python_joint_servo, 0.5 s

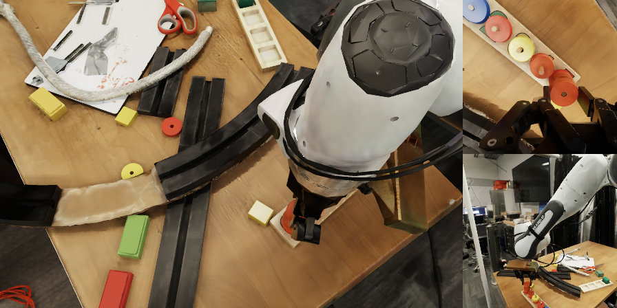R joints 20 25 -5 -116 2 141 69, 581 147 72, -1 -1 -100, 82 57 -1, 38. Camera 778 199 596, -33 -31 -89, -70 71 1
arm.servo_j([0.344, 0.443, -0.094, -2.033, 0.039, 2.468, 1.197])
arm.gripper.move(0.038)

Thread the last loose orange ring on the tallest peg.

arm.servo_j([0.341, 0.485, -0.090, -2.017, 0.045, 2.496, 1.192])
arm.gripper.move(0.000)
